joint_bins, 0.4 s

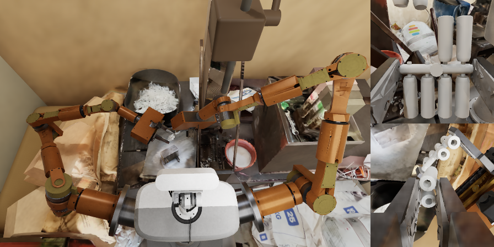R joints 46 71 151 115 114 -23 85, 289 20 486, 10 52 -85, -28 83 48, 8. L joints 17 51 -25 -113 -144 39 54, 285 67 431, -43 -87 -25, -90 41 13, 44. Camera -152 13 1286, 51 -2 -86, -3 -100 1

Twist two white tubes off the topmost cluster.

128 127 128 129 128 128 127 0 116 123 139 130 136 132 117 123
